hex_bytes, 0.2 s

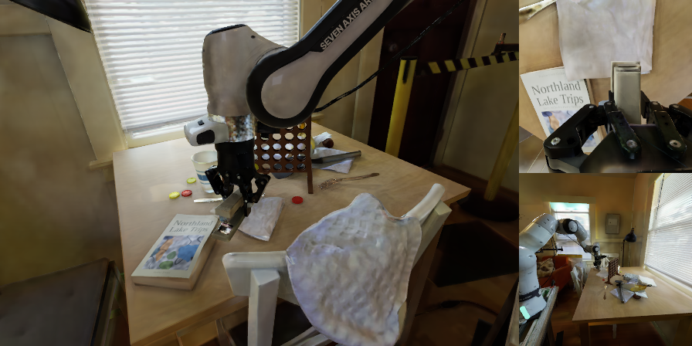R -64 348 492, -4 100 2, 93 4 -37, 36. Camera 441, -3 47 88, 100 6 0

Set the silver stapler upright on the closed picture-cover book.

72E6C78138027FC767FFF
